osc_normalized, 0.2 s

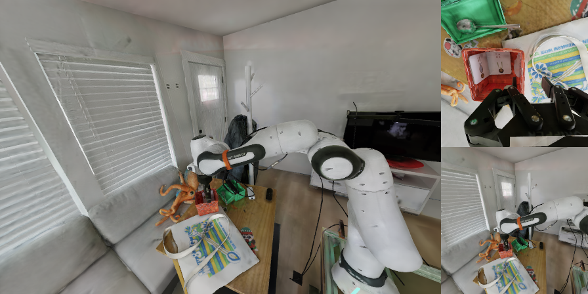R 652 122 132, -1 -1 -100, -70 71 0, 50. Camera 236 571 654, 53 -77 -36, -84 -53 -9

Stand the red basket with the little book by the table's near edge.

[0.026, 0.005, -0.125, -0.002, -0.014, 0.047, -0.13]
